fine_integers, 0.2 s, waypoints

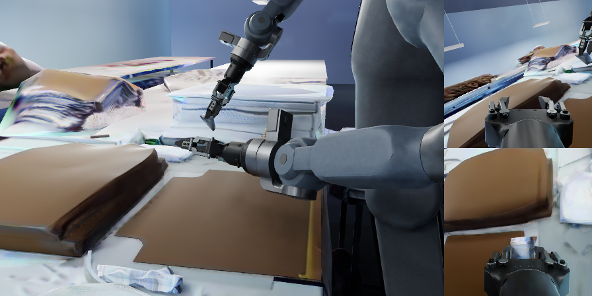R 501 -155 170, 44 30 -85, 11 -95 -28, 47. L 442 148 167, 90 -42 -6, -42 -83 -37, 62. Camera 101 989 398, 29 -92 -25, -95 -30 -1
50095,-15475,17038,-27579,-542,-6619,4665,44211,14786,16693,20742,-9063,21243,6247

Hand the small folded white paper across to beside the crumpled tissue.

50206,-10460,18461,-26685,3537,-6848,3910,44949,9239,17453,19914,-10028,21519,6588
